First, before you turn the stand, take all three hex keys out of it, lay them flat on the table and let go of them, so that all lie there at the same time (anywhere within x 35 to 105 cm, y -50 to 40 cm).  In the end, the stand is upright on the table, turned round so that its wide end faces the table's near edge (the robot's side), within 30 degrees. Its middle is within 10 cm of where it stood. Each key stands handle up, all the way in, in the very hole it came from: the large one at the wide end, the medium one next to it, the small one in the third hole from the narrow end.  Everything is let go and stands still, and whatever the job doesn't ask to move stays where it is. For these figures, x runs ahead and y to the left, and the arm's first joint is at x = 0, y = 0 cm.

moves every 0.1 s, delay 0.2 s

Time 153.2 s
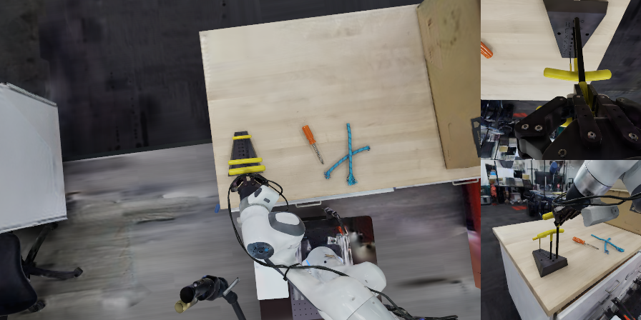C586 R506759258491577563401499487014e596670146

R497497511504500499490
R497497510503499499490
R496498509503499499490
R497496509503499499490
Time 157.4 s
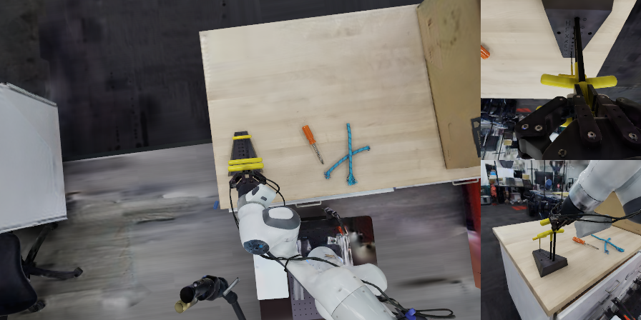C586 R505765261492574566401500488014e592669151

R499506500
R499505500
R499505500
R499505500
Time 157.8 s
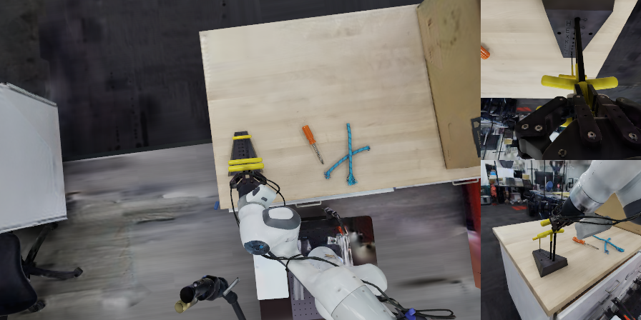C586 R506766261492574567401500488014e592669151

R499505500
R499505500
R499505500
R499504500
R500503501
hold
R500498501
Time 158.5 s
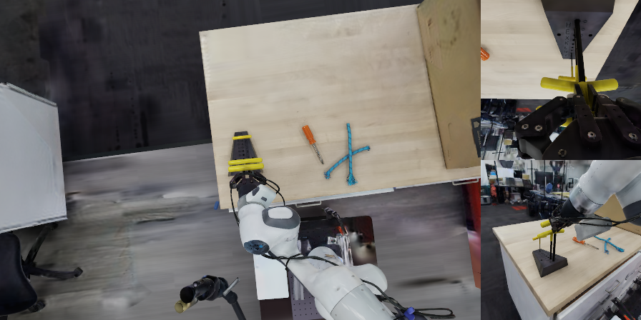C586 R506767261492574566401500488014e591669151

R499497501
R499497501
R499497501
R499497501
R499497501
R499497501
R499501501
R500506501
R500511501
R500515502
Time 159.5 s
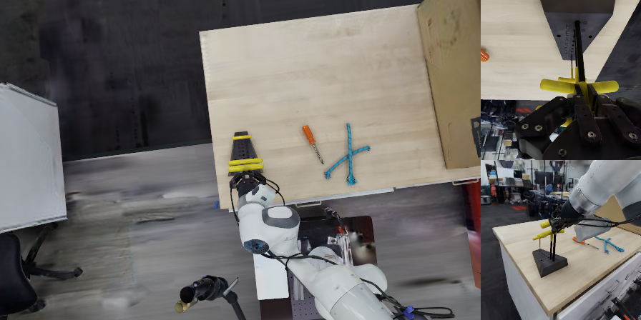C586 R506768261492574566401500488014e591669152

R500516501
R500515501
R500514501
R500514500
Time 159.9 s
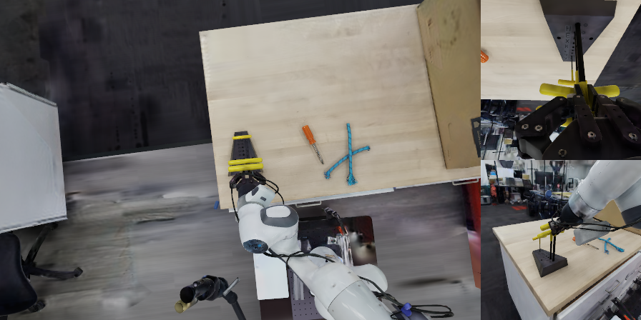C586 R506770261492574567401500488014e590669153

R500512500
R500512500
R500512500
R500510500
